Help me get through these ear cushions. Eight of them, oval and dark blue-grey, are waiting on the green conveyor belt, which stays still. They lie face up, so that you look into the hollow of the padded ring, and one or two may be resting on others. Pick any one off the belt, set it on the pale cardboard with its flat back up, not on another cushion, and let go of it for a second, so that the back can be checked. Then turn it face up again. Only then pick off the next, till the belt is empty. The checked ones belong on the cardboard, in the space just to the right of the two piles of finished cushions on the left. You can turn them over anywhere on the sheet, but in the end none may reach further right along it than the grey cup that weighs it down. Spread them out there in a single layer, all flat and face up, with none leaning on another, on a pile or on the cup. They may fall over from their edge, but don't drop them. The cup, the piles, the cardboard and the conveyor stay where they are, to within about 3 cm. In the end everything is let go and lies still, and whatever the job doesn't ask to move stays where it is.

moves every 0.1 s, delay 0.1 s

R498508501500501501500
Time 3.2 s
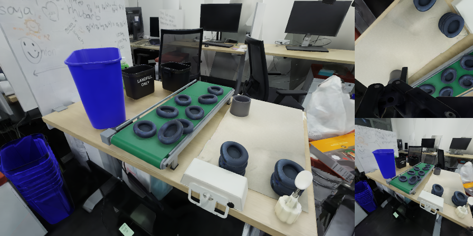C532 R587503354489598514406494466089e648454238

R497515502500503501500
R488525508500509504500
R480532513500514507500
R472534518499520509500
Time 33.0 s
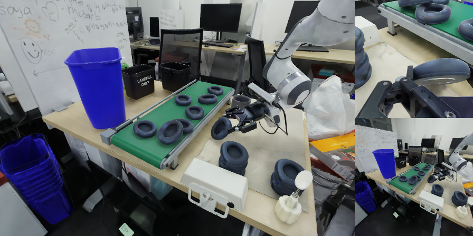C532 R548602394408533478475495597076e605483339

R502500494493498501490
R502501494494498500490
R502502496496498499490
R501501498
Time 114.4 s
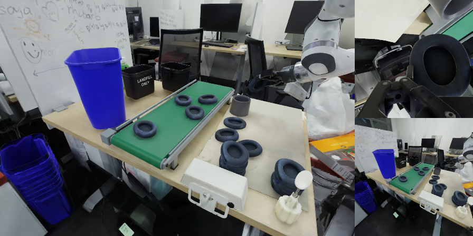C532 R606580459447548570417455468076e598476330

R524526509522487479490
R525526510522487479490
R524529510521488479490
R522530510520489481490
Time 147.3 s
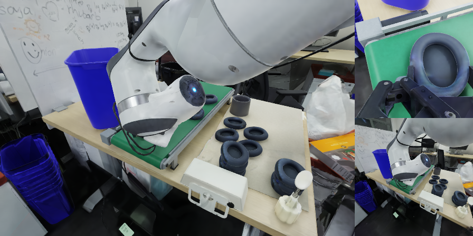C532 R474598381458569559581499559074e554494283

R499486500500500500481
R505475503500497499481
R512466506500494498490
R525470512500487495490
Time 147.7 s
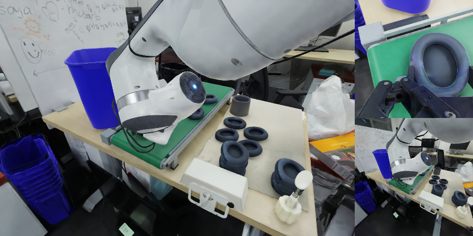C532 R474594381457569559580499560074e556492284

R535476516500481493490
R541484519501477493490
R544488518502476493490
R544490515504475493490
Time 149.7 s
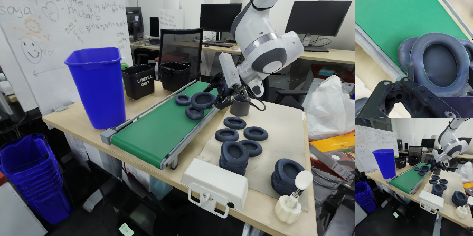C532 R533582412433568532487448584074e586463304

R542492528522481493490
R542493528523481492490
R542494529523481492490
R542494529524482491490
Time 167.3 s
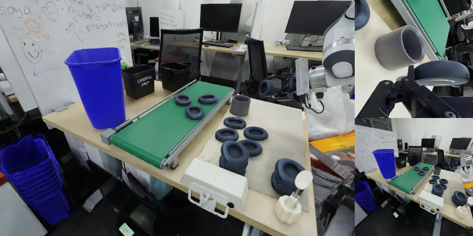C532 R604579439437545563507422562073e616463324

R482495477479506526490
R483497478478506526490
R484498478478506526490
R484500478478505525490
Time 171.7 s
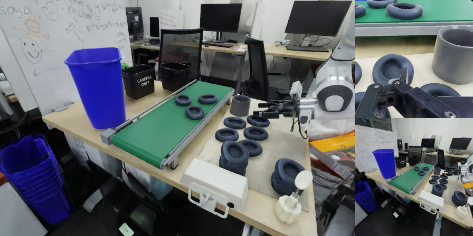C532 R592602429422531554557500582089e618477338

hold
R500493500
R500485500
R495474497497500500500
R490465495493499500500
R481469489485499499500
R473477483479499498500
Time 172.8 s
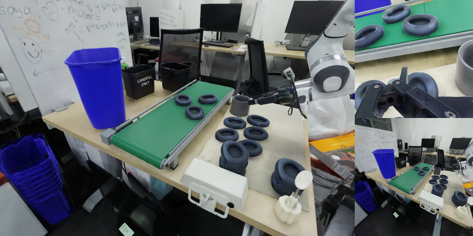C532 R581590426419543540553524581089e615467329

R459497475477506493500
R459498475479507492500
R460499475481509491500
R461499475483510490500
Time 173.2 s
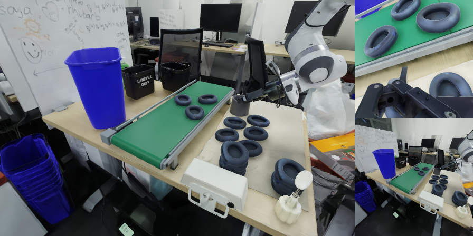C532 R568589421424556532558539571089e610464323

R461499474486512488500
R461498474489513487500
R461498474492515487500
R462498474494516486500
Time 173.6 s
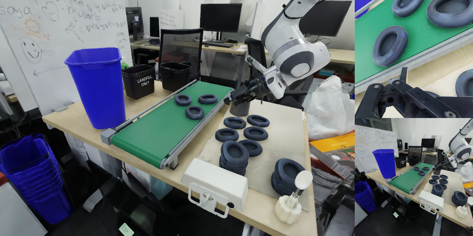C532 R555589416434568531570542558089e605461317

R463498475498518486500
R464498477501519486500
R463498479504520486500
R464499481506521485500
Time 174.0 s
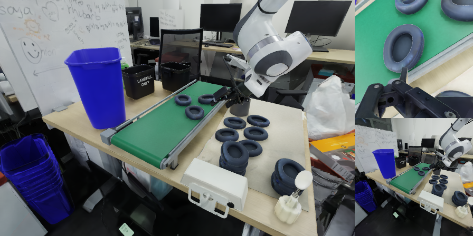C532 R543588409450577539584532545089e597460310

R465501484509521485500
R469506487510519486500
R478509492509514487500
R483510496510511488500
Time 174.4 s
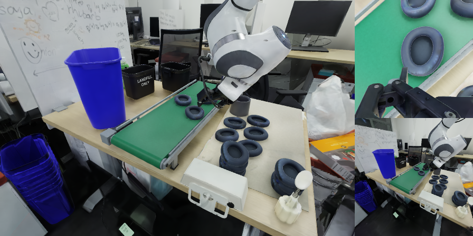C532 R532585403467578553594521528089e585464303

R487509499510510488500
R490507500510510489500
R490506499509509490500
R493506499506508493500
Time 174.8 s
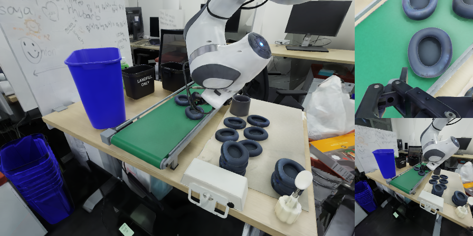C532 R527586402478576562597511521089e572471294

R495505498506507494500
R497503498506508494500
R497502497507508494500
R494502495507508494500
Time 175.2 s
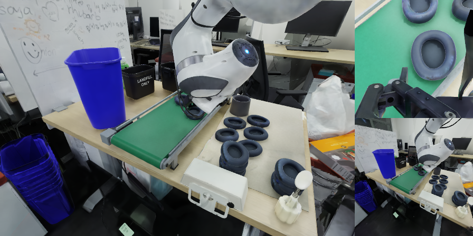C532 R525586402484573567598506517089e565477289

R494503494506507494500
R497504495504506495500
R500505496503504497500
R503504497502504498500
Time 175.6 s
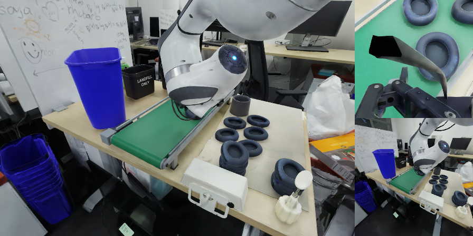C532 R522586401489570570599502513089e561482286

R504503497501503498500
R503503496500503498500
R502503495500503498500
R502503495
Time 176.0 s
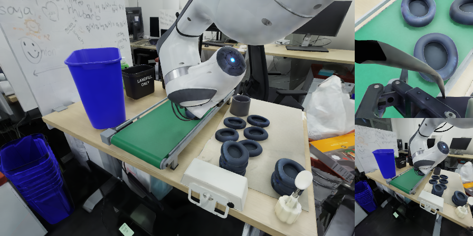C532 R523586402491570571599501511089e560483286

R501503496
R500503497
R500501498
hold
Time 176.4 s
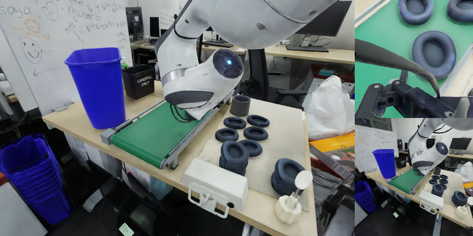C532 R523586401493569572600500510089e560484285

hold
hold
hold
hold
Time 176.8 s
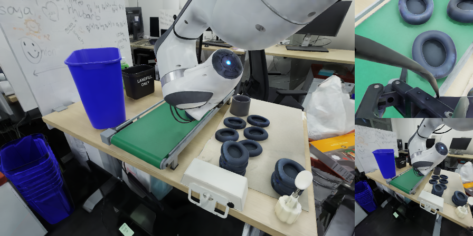C532 R523587400493569572599499510089e559485286

R500508507
R500516514500501500500
R500515514
R499519518
R498519519500502500500
R497519519
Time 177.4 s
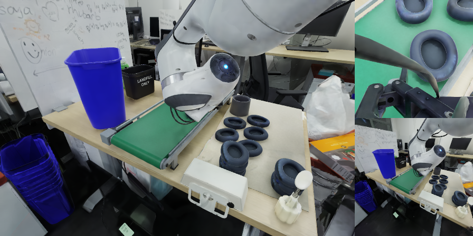C532 R523590403494570571600499509089e559487288

R498514516
R499511515
R498509512
R497508511
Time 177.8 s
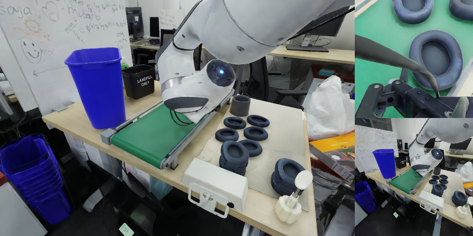C532 R523594407495570571600499508089e558491292

R498508510
R499508511
R499508511
R499508511
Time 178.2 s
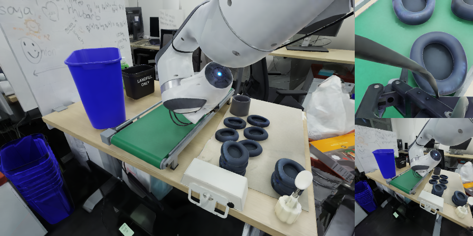C532 R522596409495570571600500508089e557493294

R499506508
R500504506
R500503504
R500502503
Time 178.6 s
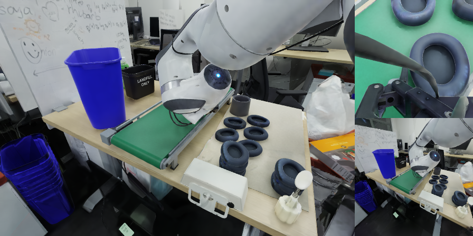C532 R522597411495570571600500507089e557495296

R500502503
R500502503
R500502503
R500501503
R500500502
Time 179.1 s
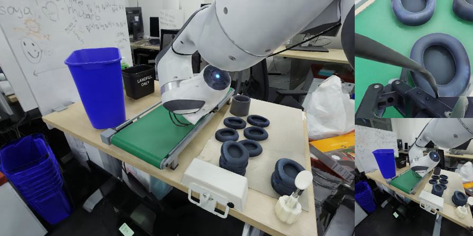C532 R522598411495570571600500507089e557495296

hold
hold
hold
hold
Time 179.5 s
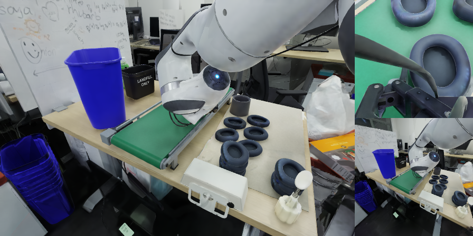C532 R522598412495570572600499508089e557496296

hold
hold
R500500500500501501466
R500500500500501501466
R500500500500501501470
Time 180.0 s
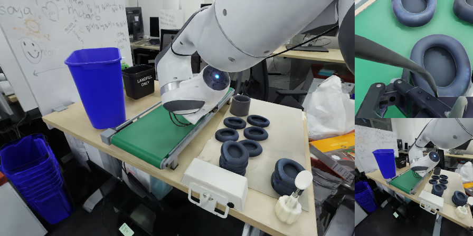C532 R522598412495570572600499508082e557496296

R500500499500500501478
R500493499500500500479
R500485499500500500479
R505474503499495498479
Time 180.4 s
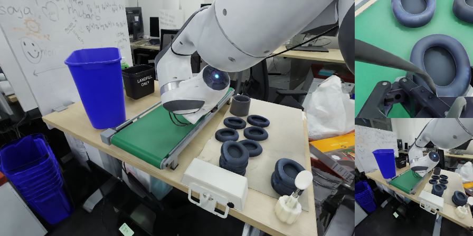C532 R522597412496569572600499508077e557495297

R508465507498491497490
R515469511496484495490
R523476512494479493490
R526484512494474492490
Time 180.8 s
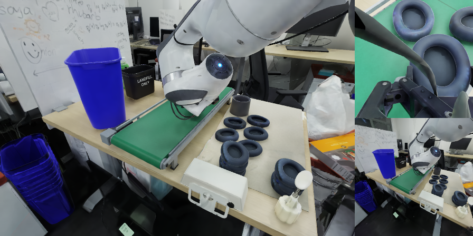C532 R524590416494569572599493515077e561490300

R526490510494471492490
R525492507495470492490
R524494503496470492490
R522493501498470492490
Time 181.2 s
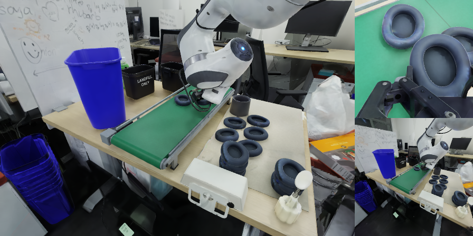C532 R533587425485572567591484538077e570481307

R522493500499470492490
R522494499501470491490
R523495499502470491490
R525495500503470491490
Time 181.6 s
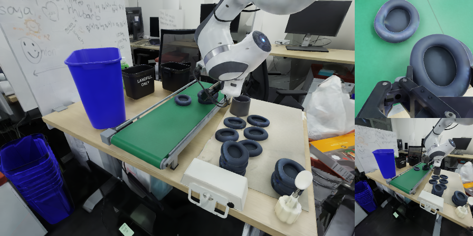C532 R539585430475573563575474561077e578475311

R526495502504471491490
R526494502505471492490
R526494502506472492490
R526493502508472492490
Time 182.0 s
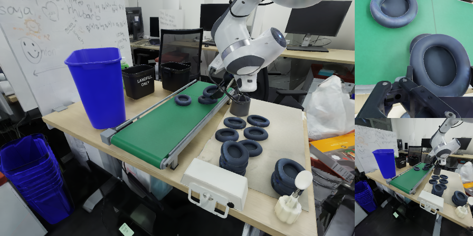C532 R547583435466573559553463576077e582472312

R526493502509472492490
R525493501510473491490
R525493501510473491490
R524493501511474491490
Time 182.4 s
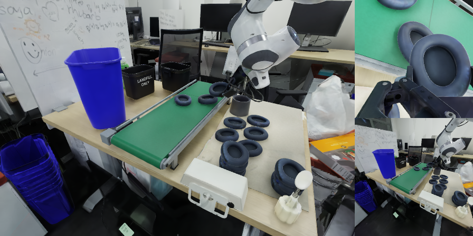C532 R555582440460572557528451582077e585470314

R524494501512474492490
R524494501513474492490
R525495501514475491490
R524494502515476491490
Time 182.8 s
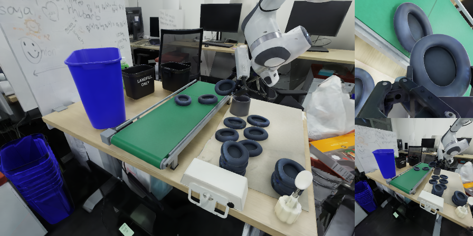C532 R563581444454570555503439579077e589470317

R524495502516477491490
R523495502516477491490
R523495503517478491490
R523496504518479491490
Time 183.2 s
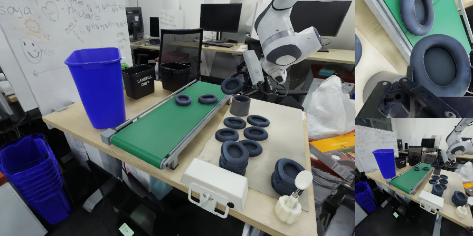C532 R570580447450567555478429567077e592469319

R524496504518479491490
R524498505519480490490
R524498506519481490490
R523498506520481489490
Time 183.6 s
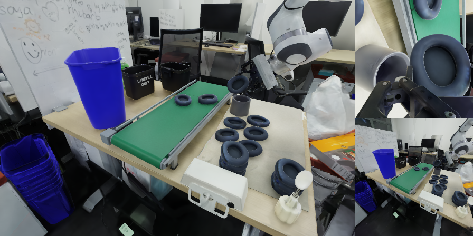C532 R578578449446564555458423548077e594469321

R523498506520481489490
R523497506521482489490
R523497506522483489490
R524497507522483488490
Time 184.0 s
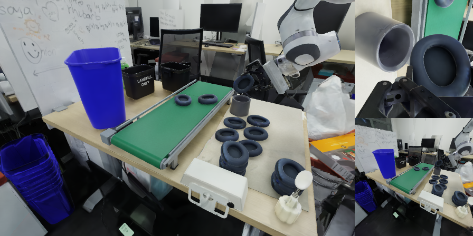C532 R585578452444561557441423525076e596470324

R524497506522484487490
R524496506522484487490
R523495506523485487490
R523494506523485487490
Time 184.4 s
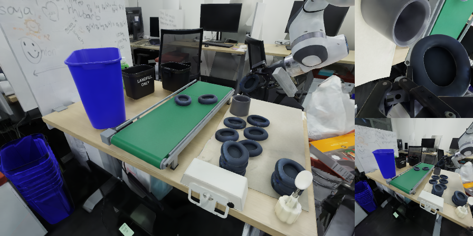C532 R593578454444557559429430500076e597472326

R523494506523486486490
R524495505523486486490
R524495505524486486490
R524500505524487485490
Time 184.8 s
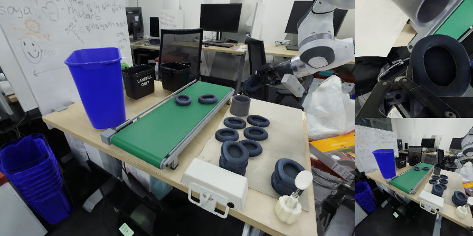C532 R600577457443554563421444477076e599473328

R524504505524488485490
R524512505524488484490
R524518504524488484490
R525524505524489483490
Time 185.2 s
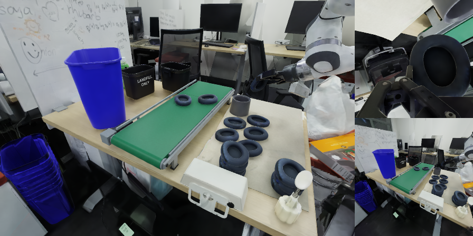C532 R606579458444549566417463457076e599476331

R525527506524490482490
R522530506522491484490
R517529507519492487490
R513524508516494490490
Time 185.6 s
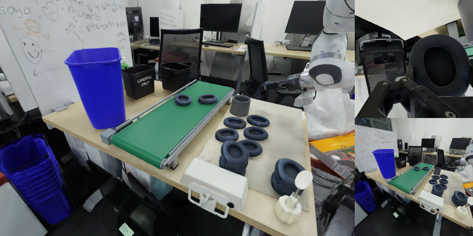C532 R613589458445546570418486445076e599483336

R508519508513496493490
R504514508510497496490
R502509508508498497490
R501505508507498498490
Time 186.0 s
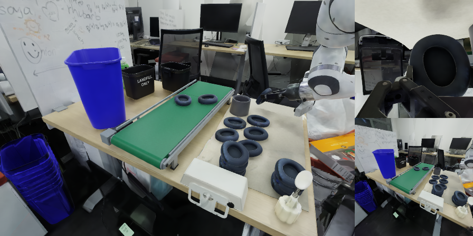C532 R616598458446545571419495441076e599490340

R502502508507499499490
R502501507507499499490
R502501507507499499490
R502501506507499500490
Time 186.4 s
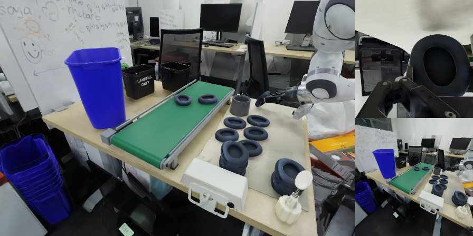C532 R616602459446545571419496441076e598492341

R502499507507499500490
R502497506506499500490
R502494507506499499490
R502493506506499499490
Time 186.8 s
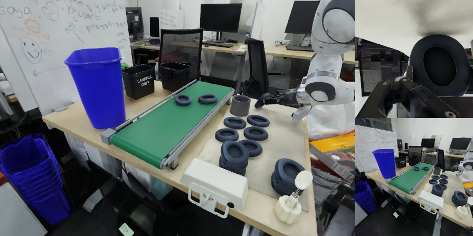C532 R616604459446544571419496441076e599494342

R502493506506499499490
R503493506506499499490
R503493506506499499490
R502494505505499500490
R502495503504500500490
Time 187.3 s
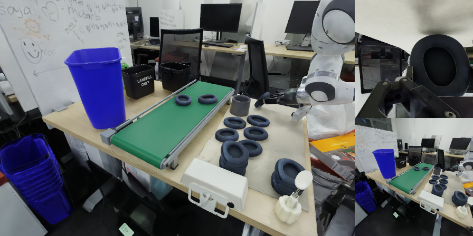C532 R616603460445542572420498440076e599494343

R501497501
hold
hold
hold
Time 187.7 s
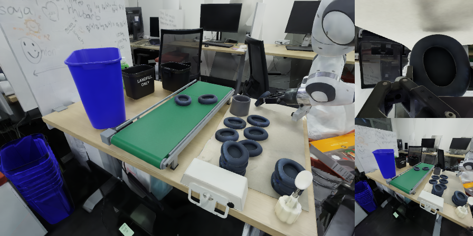C532 R616602461445540573420500440076e599495343

hold
R500500499499500500514
R500499499499500500513
R500499499499500500513
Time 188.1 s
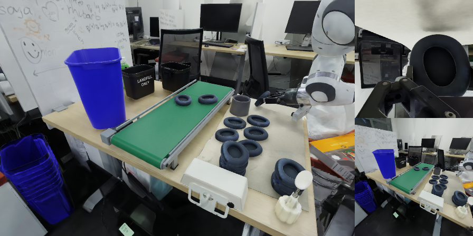C532 R616602461445540574420500440080e599495343

R500499499499500500505
R508496488496500497500
R515492477492500494500
R520491468489500493500
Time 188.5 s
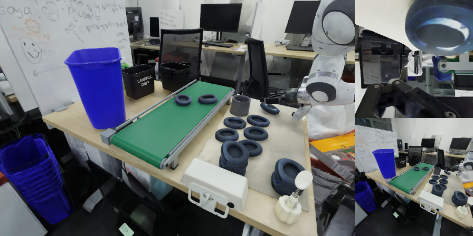C532 R618602460446541573420501440089e599494342

R520490465488501493500
R517490467489501494500
R510492474492502496500
R508495477493502497500
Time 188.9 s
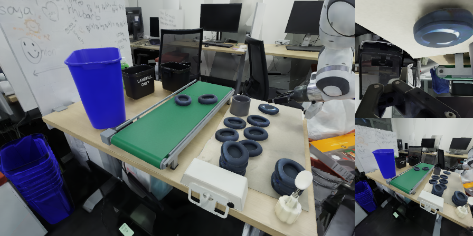C532 R624600453448551569421502439089e598490340

R506498479493502497500
R507499480493501497500
R506498482493501497500
R506497484494501497500
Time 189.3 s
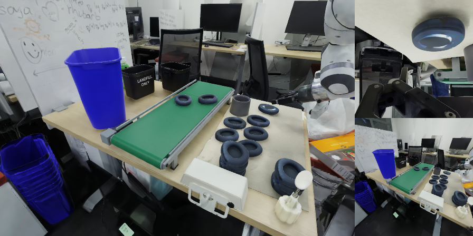C532 R626600449450555566421501439089e598487338

R506497485494502497500
R505497485494502497500
R505497485495502497500
R503497488496501498500
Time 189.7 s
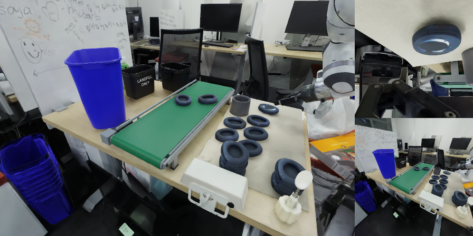C532 R628600446451559565421501439089e598486337

R501497490496501499500
R500497492497501499500
R500497493497502499500
R500497493497502499500
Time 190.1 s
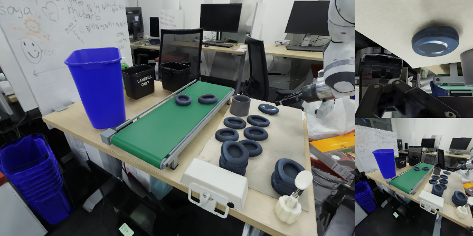C532 R629600445452560564421501439089e598485337

R500496493497502499500
R499496494
R499496496
R500498498
